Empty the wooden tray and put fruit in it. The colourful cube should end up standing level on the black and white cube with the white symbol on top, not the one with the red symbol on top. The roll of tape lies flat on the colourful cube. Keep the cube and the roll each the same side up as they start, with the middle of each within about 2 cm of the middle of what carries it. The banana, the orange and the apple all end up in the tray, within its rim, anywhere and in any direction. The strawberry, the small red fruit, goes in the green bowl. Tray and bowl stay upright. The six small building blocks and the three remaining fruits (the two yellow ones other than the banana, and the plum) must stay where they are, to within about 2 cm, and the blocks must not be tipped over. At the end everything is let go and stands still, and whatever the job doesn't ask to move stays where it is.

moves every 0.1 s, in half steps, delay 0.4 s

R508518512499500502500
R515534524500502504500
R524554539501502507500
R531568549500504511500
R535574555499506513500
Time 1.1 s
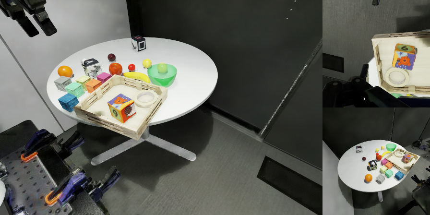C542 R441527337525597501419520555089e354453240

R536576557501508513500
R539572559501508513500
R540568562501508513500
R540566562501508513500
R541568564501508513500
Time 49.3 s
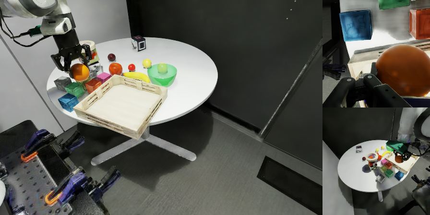C542 R420583394501600496560502580068e397441310

R598544550507498503490
R596552549506498501490
R588566548506498501490
R577576548506498501490
R555564544508498501490
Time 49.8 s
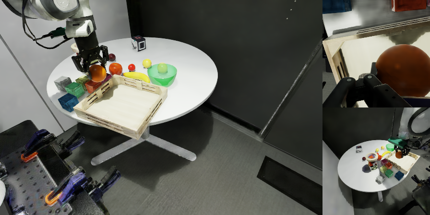C542 R436585396500600497560502580068e402444315

R541566540508496501490
R529562537508496501490
R523558537509498500490
R521550536509498500490
R518544534508498501490
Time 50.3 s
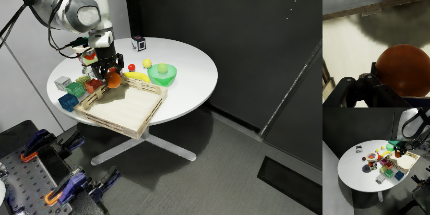C542 R449595398500600497560503580068e408451323

R517538531508498501490
R517532531508498501490
R515530531509498500490
R513528530509498500490
R513528530509498500490
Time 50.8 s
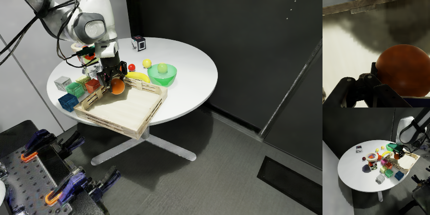C542 R450604398500600496559503580068e411456329

R511528529508498501490
R510522531508498501490
R510516531508498501490
R510512531510498502490
R510508531510498502490
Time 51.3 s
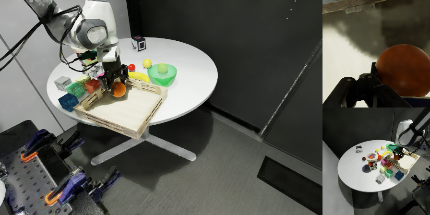C542 R451608398500600496559503580068e412458331

R511508529510498502521
R511508529509498500521
R509508524506498501521
R506508516504500500514
R502506510502500501505
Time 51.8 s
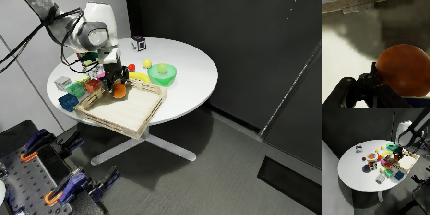C542 R451609399500600497559503581068e413459332

R501502503
hold
hold
R499496497
R499496497
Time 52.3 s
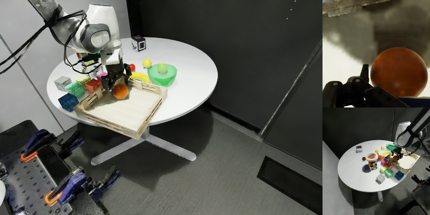C542 R452610402500600500559500581089e414461333

R499496497
R499498497
R499498497
R499498497
R499498497
R499498497
R499498497
R499498497
R499498497
R499498497
R499498497
R499498497
R499498497
R499498497
R499498497
R499498497
R497498497
R497498497
R497498497
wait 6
R500478500
R500458500
R501446503500488500500
R501442503501474498500
R500448504501460498500
R498456504501450498500
R496464509500446500500
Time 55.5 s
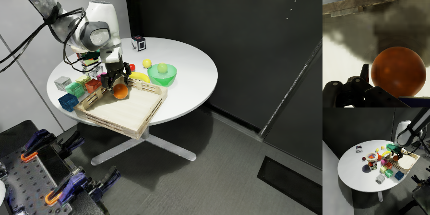C542 R452608403499600500558501581089e413459332

R497468516500442500500
R499470522500442500500
R501472527500442500500
R502474534500442500500
R503476538500442500500
